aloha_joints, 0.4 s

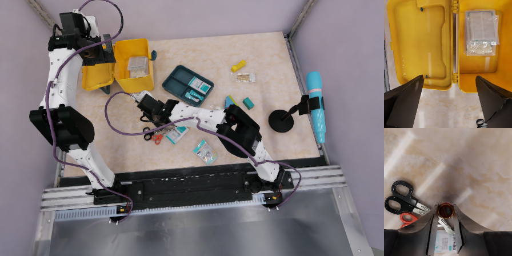R joints 58 129 100 -30 10 11, 299 128 30, 40 35 -84, 68 -73 2, 25. L joints 2 119 119 -51 0 0, 520 329 191, 62 2 -78, 4 -100 0, 84. Camera -36 -3 840, 34 -1 -94, -8 -100 -2
[0.037, 2.078, 2.073, -0.887, 0.005, 0.007, 0.92, 1.006, 2.253, 1.744, -0.518, 0.170, 0.199, 0.28]

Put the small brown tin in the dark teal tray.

[0.037, 2.078, 2.073, -0.887, 0.005, 0.007, 0.91, 0.857, 2.237, 1.876, -0.516, 0.066, 0.030, 0.00]
